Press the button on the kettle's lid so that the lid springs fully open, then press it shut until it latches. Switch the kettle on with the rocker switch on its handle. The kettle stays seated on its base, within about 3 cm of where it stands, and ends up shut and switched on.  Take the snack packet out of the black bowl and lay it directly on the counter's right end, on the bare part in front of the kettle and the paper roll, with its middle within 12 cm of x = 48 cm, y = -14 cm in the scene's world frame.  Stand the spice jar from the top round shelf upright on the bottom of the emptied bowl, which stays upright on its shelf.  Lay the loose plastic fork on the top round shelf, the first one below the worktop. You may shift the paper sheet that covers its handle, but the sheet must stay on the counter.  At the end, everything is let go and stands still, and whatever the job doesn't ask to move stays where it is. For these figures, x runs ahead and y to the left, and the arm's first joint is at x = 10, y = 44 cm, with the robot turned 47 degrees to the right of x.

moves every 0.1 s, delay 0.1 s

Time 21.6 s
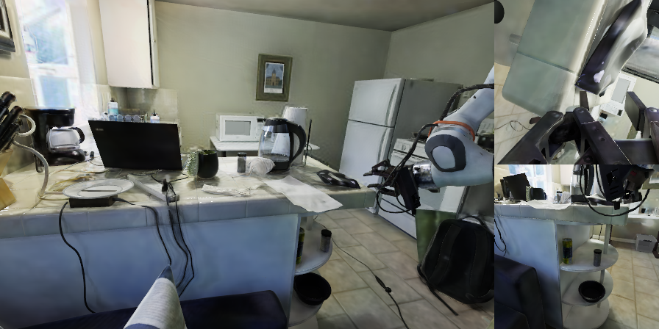C516 R617570465449542575457412519043e646455343

R531494466493484473500
R530495471494484473500
R529497474494485474500
R530499476494486474500
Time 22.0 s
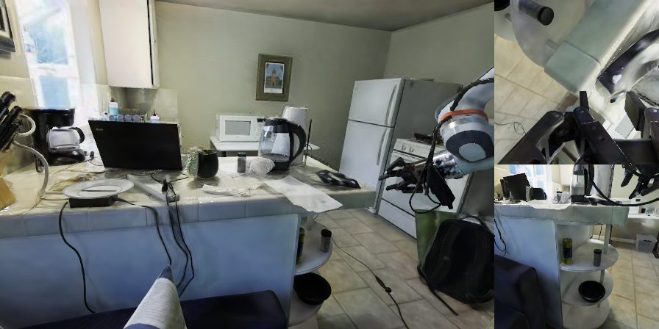C516 R626569454449559563432428514043e648454331

R530502478494486474500
R530504479494487474500
R531510481494486473500
R532515483493486471500
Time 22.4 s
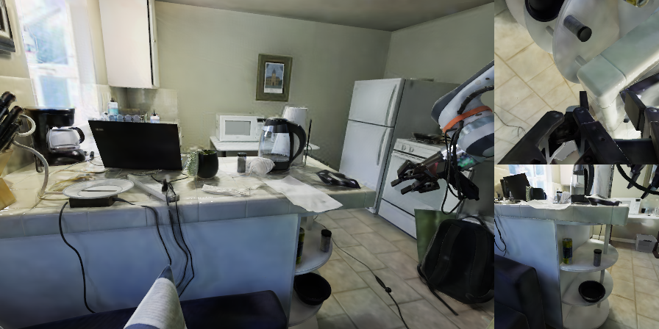C516 R633571446457575549415448505043e648454324

R531527488492487471500
R530537493492488471500
R526553503491490474500
R522566511490492476500
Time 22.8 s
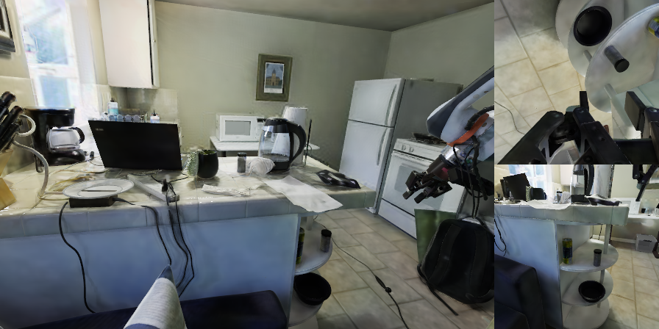C516 R642579440473589537404473495043e646454325

R515576520491493480500
R508582528493492483500
R497584537499488489500
R489586544504483494500
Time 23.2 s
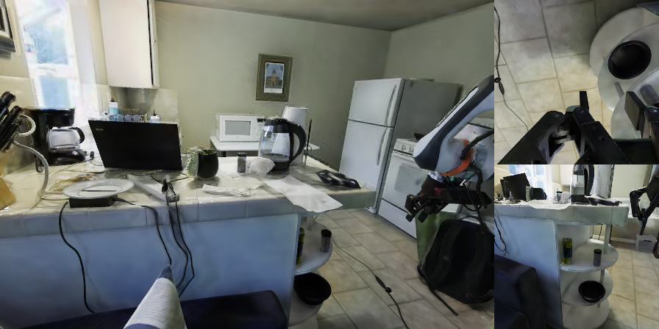C516 R648598439491596526401494488043e647456344

R481580547508479501500
R482560542508483504500
R478556545512481508500
R473549548516478512500
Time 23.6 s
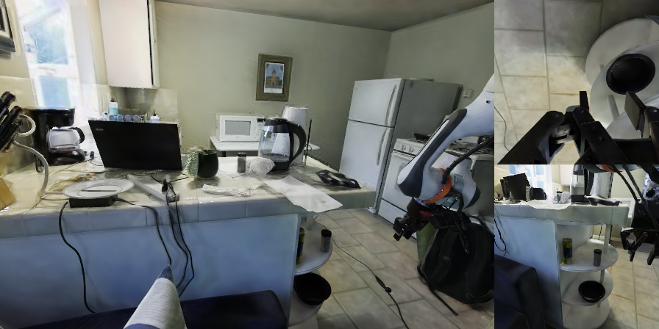C516 R644619444489596527405497470043e657467369

R465548550520475515500
R461548551522474518500
R460548553523475520500
R456542555524476521500
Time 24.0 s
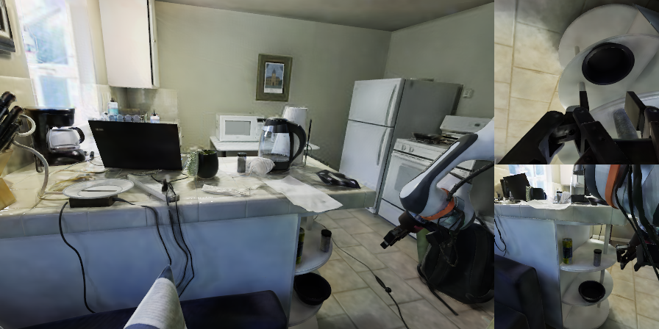C516 R636632451469589533418492444043e681485381

R453537557525477521500
R448526557525478521500
R445518556524479520500
R449510553522483518500
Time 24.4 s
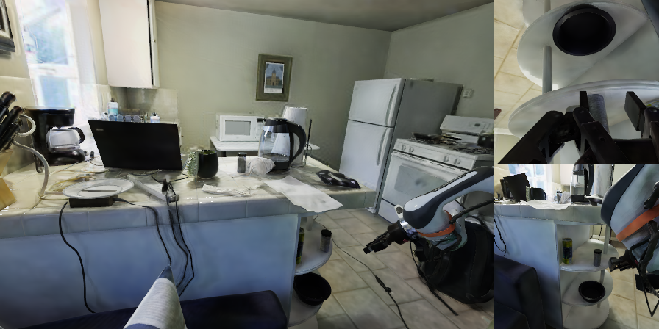C516 R619642461441572536441492420043e704518383

R455505549520486517500
R466503542516491513500
R475502536513494511500
R487502529510497507500
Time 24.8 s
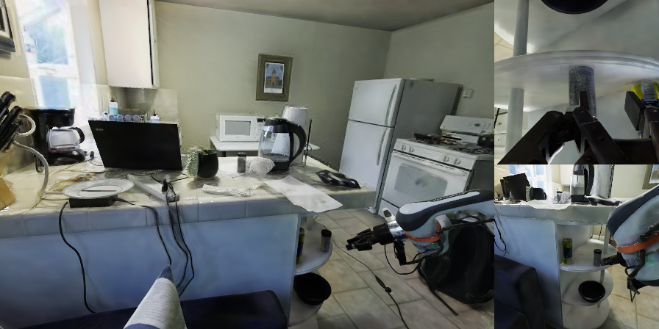C516 R608643468428559535453496412043e710539379

R495501523507499504500
R501501518505501502500
R503500515503501501500
R504500514503501501500
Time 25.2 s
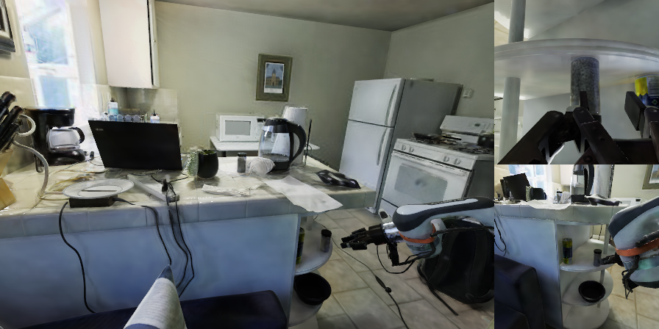C516 R604643471424554536456498410043e711547378

R504500513503501501500
R504501511
R502502507
R500501503
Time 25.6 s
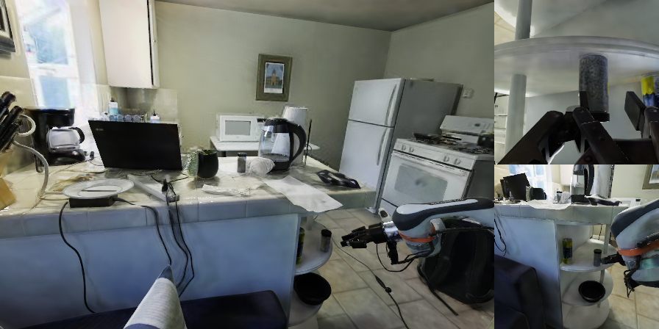C516 R605643474424553538455500411043e711549377

hold
hold
hold
hold
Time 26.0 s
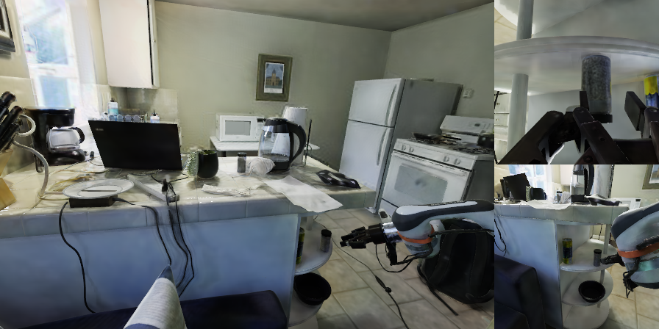C516 R605643475424552539455500411043e711551377

hold
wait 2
R492502504499500499534
R483503509499500499534
R474504515499500499530
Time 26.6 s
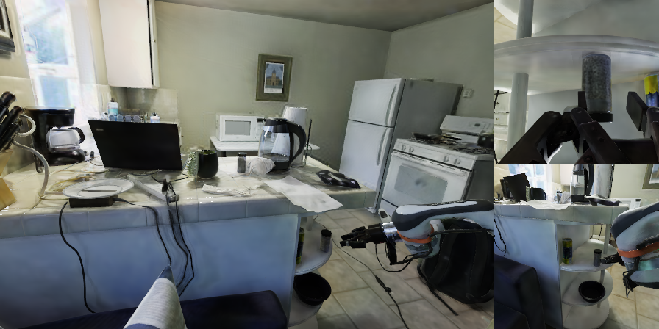C516 R605643475424552538455500411051e710551378

R466506520499501499521
R465507523499502500511
R466508524499503500500
R471508522499504500500
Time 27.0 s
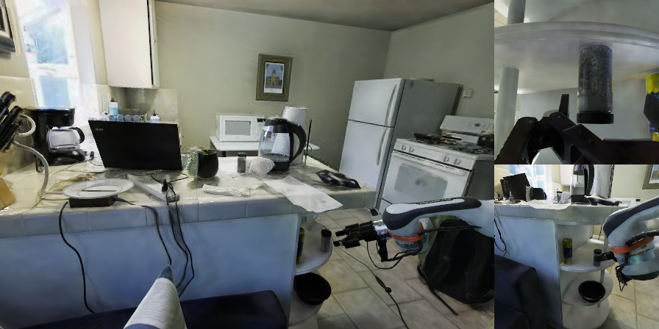C516 R596643478423553536458501409076e705551383

R476508520498505500500
R485507515498505501500
R492505512498505501500
R497504509498504501500
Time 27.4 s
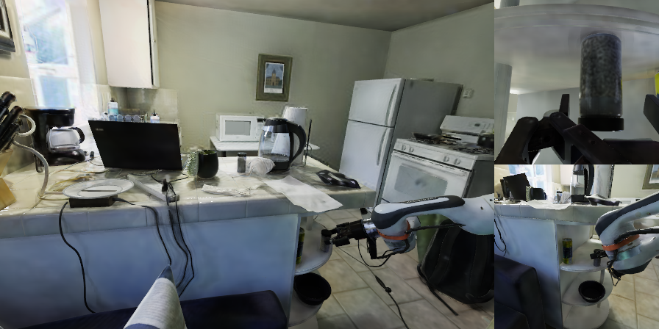C516 R589645482423553536458501409076e699552388

R500504507498504501500
R499503505498504501500
R498503504498504501500
R497502503499503501500
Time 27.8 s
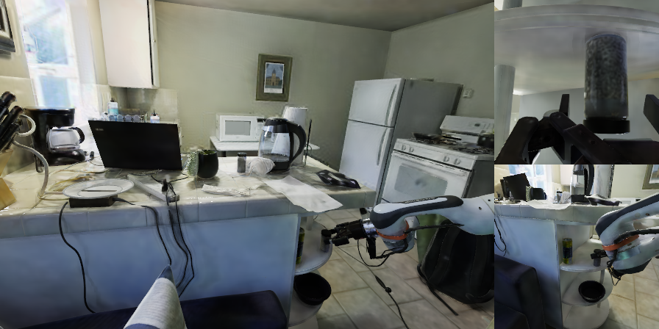C516 R589645483424553537457501410076e698553389

R497502503
R498501502
hold
hold
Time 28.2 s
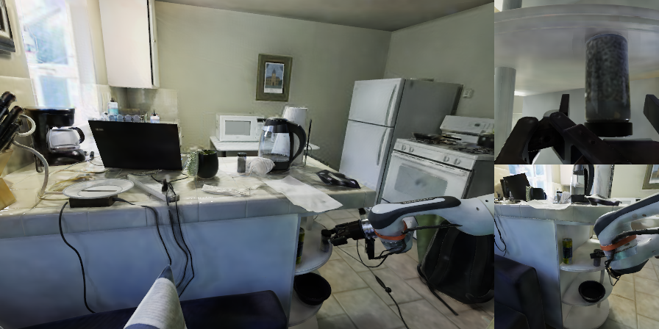C516 R588645483424553538455500411076e698554389

hold
hold
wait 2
R501500499500500500460
R501500499500500500460
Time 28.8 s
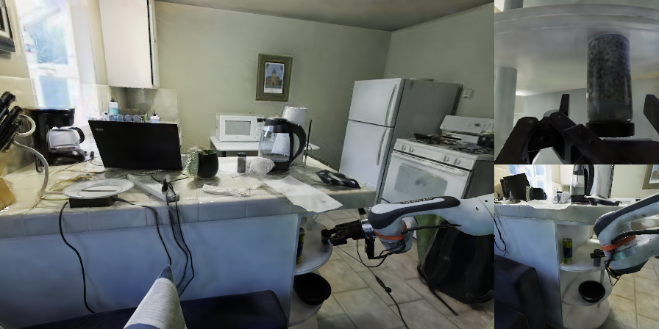C516 R589645484424553538455500411074e697554389

R501500499500500500460
R501500499500500500460
R501500499500500500460
R501500499500500500460
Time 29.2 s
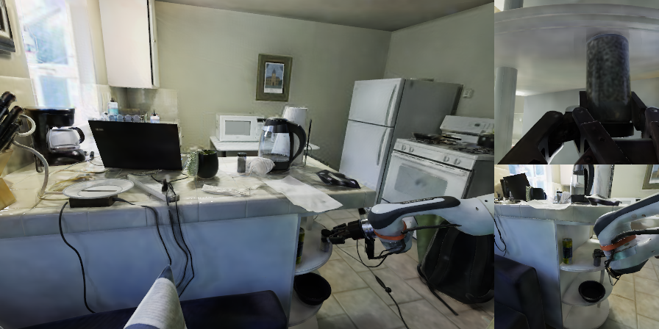C516 R589645484424553538455500411044e697554389

R501500499500500500460
R501500499500500500460
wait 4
R504495495
R507491492
R516490481
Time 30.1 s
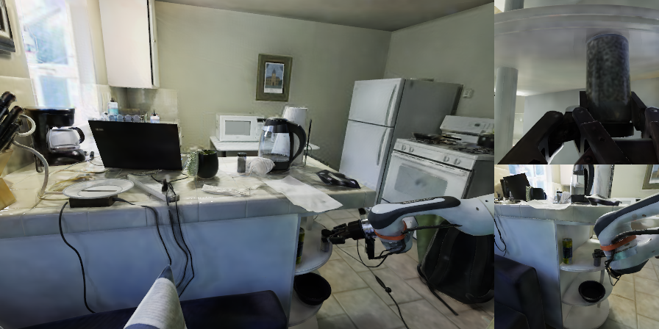C516 R589645483424552539454499411043e699553388

R524490472
R532492463499495499490
R538494457498492498490
R537496456495485499490
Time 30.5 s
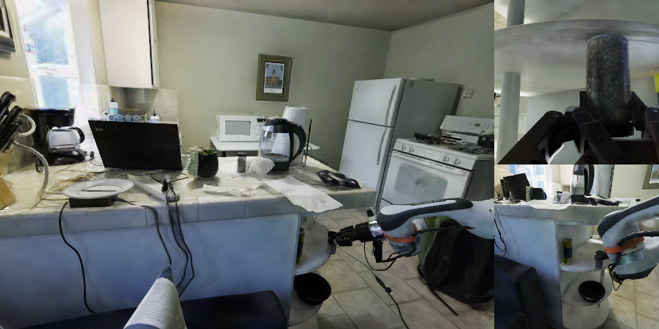C516 R596645478424552539453497412043e704552384

R535497457493480499490
R531498463491475499490e521476480
R528498469490473500490e510475492
R524501476489472500490
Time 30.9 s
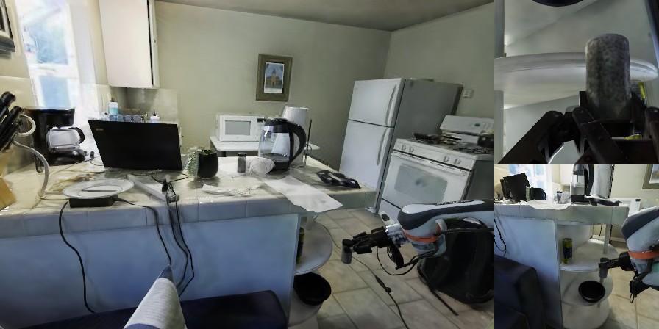C516 R607647465419554521468489406043e713549374

R522504482490472500490
R521512490492475500490
R519520495494478501490e478498529
R516537506499485502490e474511530
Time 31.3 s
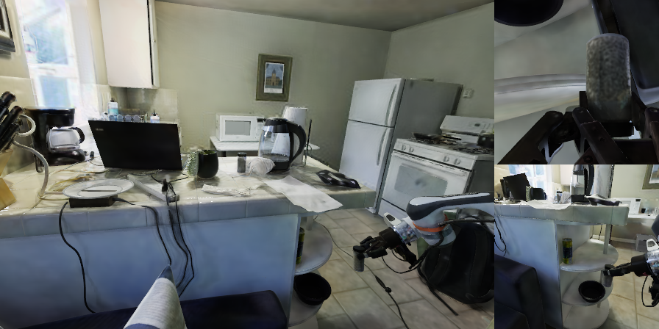C516 R616649458416555495490477403043e713546375

R515551513504491502490
R507558519507496502490
R498558521508500505490e471541519
R485552522508503507490e470543517
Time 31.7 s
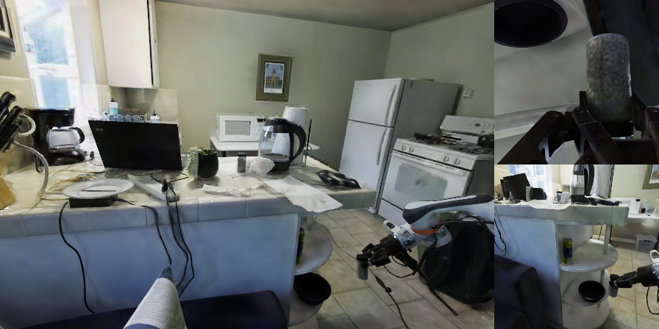C516 R622662461417556491497479402043e708550381

R477548524508506507490
R467541527509508507490
R459535527508509508490
R456531525508509508490
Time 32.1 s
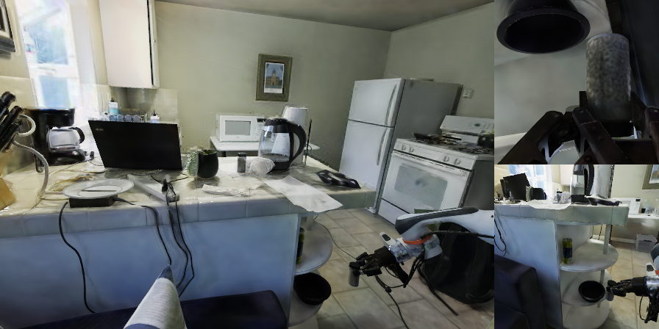C516 R615676467413549502489485402043e699561385

R457528524507509507490
R459525524507508505490
R462522523507507504490
R465520521507507504490
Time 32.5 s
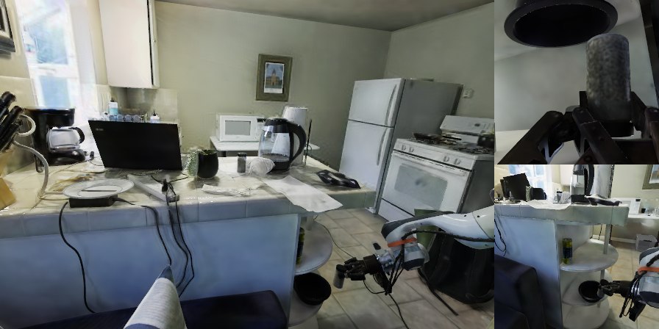C516 R605683472411543513479487403043e689565391

R467519519507506504490
R472516516506504504490
R475512514506503504490
R480507512506501504490
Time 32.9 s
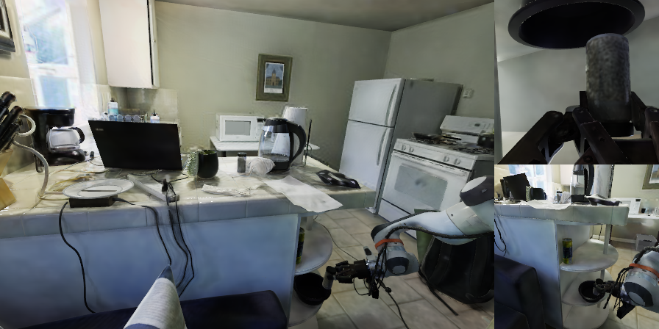C516 R596689477411540523471490405043e676566398

R484504509505500504490
R489501505505499504490
R492499503504499503490
R494498501504498503490
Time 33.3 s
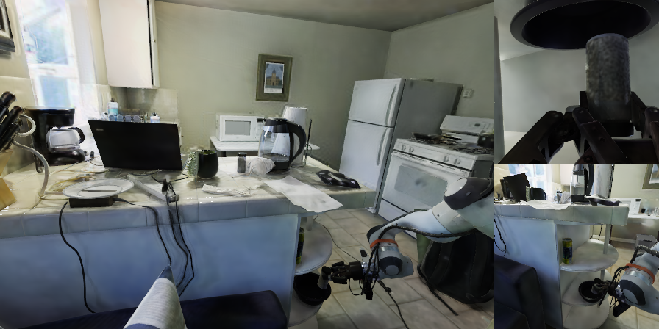C516 R593691480412539526468492405043e668567400

R494498499503498503490
R493498498503498503490
R492498498503498503490
R493499498502498502490
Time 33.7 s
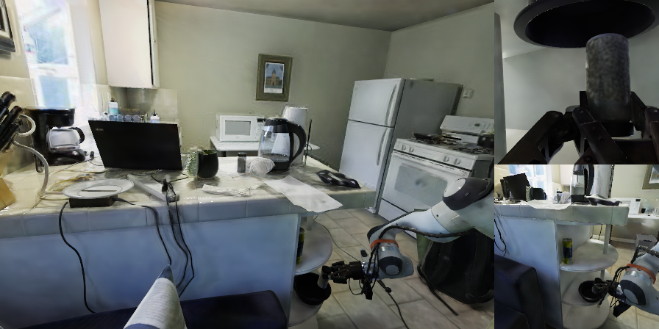C516 R593690480411537526469493405043e667567400

R495500499
R497501499
hold
hold
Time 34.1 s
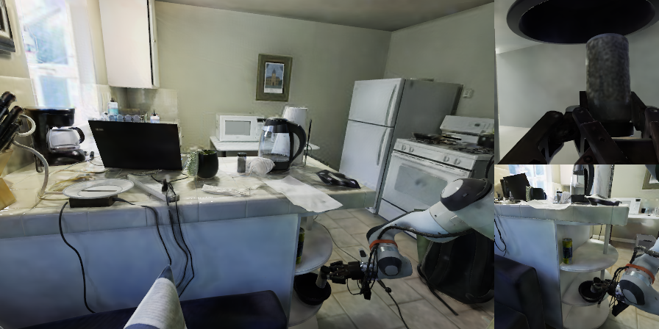C516 R591690480410536525471494405043e666567400

hold
hold
hold
hold
